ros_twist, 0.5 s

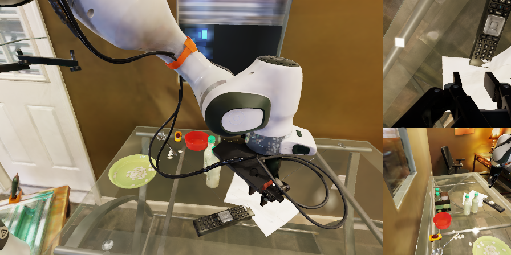R 635 -134 142, 8 -1 -100, -14 99 -2, 36. Camera 333 -388 546, 35 80 -50, 92 -39 1

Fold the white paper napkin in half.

twist: {linear: {x: 0.084, y: -0.012, z: -0.060}, angular: {x: 0.01, y: 0.00, z: 0.01}}
gripper: {position: 0.037}
